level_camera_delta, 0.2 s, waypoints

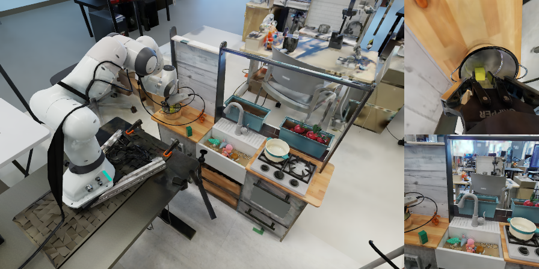R -209 954 1184, -6 98 19, -83 6 -55, 37. Camera 1152, 0 71 70, 100 0 0

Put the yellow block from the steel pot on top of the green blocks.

R501502502501497499501
